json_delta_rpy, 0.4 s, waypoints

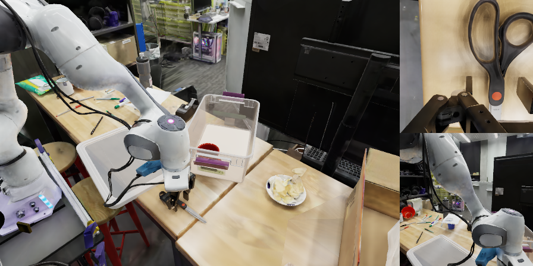R 322 -410 18, 0 0 -100, 100 6 0, 54. Camera 22 -794 699, 57 55 -62, 69 -72 0

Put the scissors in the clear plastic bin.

{"arm": {"position": {"x": 3.4, "y": -3.9, "z": -6.3}, "rotation": {"roll": 0.0, "pitch": -0.1, "yaw": 4.1}, "grip": 0.12}}
